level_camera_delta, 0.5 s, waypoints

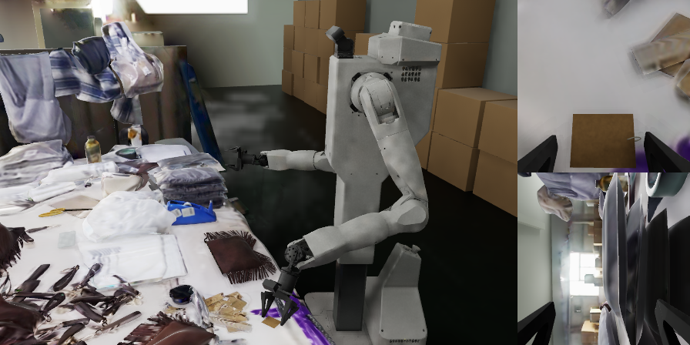R -177 789 2395, -99 -2 10, -2 100 0, 79. L 46 927 1197, -38 76 -53, -79 3 61, 68. Base. Camera 940, 0 34 94, 100 0 0

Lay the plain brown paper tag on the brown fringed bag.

R500500500500500500501 L502503502500500500477
